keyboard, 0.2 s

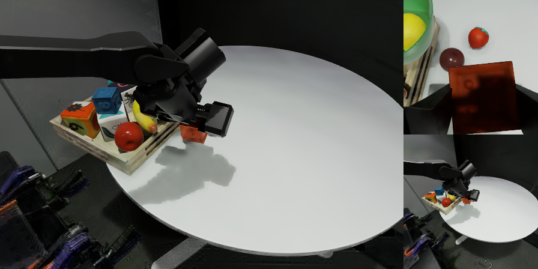R -20 348 431, 22 81 54, 92 1 -40, 46. Camera 487, -1 67 74, 100 1 0

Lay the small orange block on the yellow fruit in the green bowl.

> a19 r33 w21 i5 e4 l2 x7
